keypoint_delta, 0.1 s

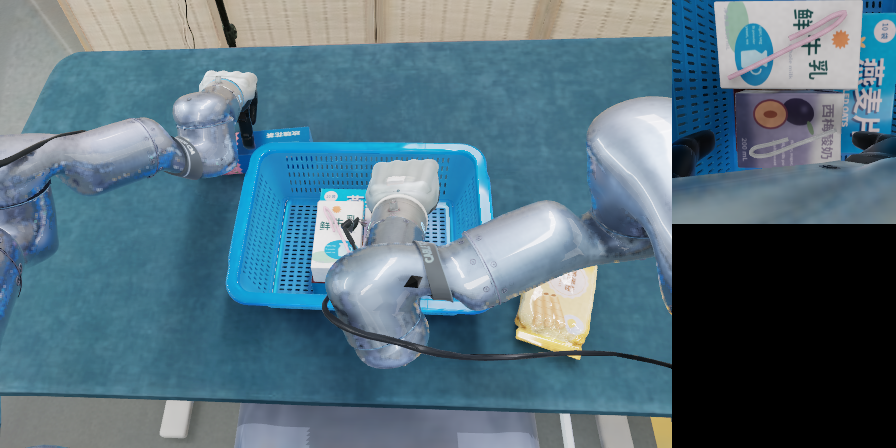R 27 592 369, -23 97 -2, 8 3 100, 97, tips -12 73 136, -19 156 139, -24 80 87, -36 83 68, -53 81 63. L -188 639 595, 18 98 -7, -5 8 100, 53, tips 3 87 126, 19 133 143, 23 75 89, 35 81 71, 51 82 61. Camera 712, -6 84 54, 100 7 0

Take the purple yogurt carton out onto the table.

R500500500499500495500500506t500500500i500500500 L498496500499500507500499493t500501499i500499500
